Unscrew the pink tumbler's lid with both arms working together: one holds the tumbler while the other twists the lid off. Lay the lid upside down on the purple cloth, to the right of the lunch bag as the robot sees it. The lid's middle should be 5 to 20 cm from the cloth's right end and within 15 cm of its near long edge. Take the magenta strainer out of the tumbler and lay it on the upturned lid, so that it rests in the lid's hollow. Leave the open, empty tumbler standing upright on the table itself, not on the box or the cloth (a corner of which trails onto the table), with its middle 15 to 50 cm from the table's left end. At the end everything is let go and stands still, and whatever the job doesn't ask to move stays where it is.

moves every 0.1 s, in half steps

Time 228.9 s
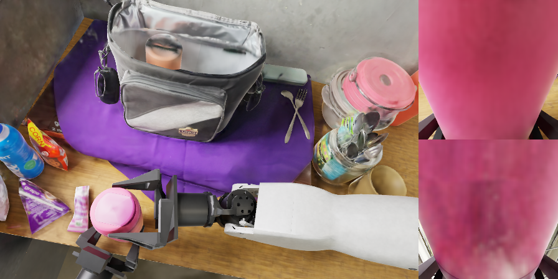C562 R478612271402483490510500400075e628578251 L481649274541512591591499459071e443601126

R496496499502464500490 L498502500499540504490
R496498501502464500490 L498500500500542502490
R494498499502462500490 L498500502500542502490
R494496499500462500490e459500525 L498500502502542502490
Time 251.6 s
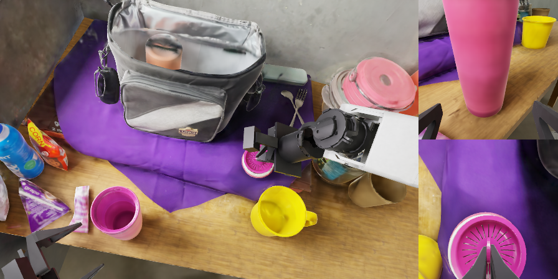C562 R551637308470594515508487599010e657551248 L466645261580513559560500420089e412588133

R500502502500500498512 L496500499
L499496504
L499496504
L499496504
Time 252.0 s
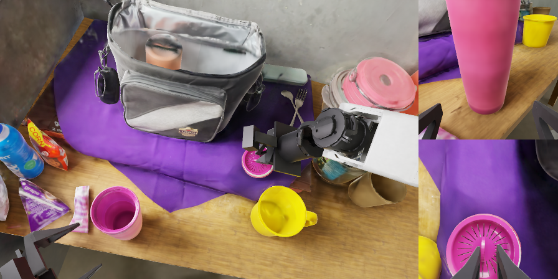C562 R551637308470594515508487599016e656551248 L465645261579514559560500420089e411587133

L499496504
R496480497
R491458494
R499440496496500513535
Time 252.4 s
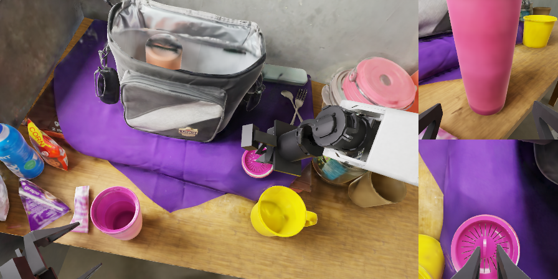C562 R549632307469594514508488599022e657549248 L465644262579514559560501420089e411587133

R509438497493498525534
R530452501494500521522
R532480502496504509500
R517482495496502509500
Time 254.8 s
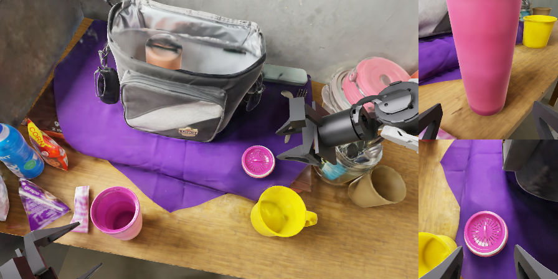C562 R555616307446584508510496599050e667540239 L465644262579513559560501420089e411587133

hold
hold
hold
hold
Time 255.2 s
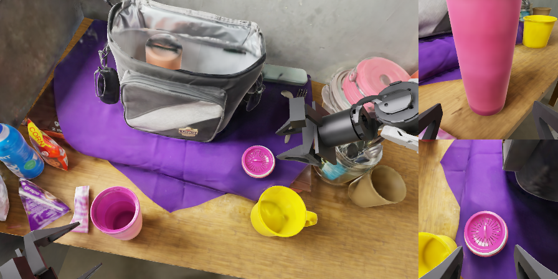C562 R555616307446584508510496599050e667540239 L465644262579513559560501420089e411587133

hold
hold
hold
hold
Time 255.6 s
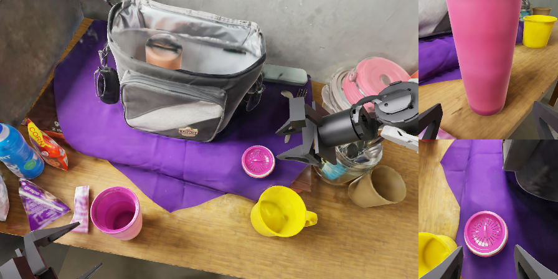C562 R555616307446584508510496599050e667540239 L465644262579513559560501420089e411587133

done
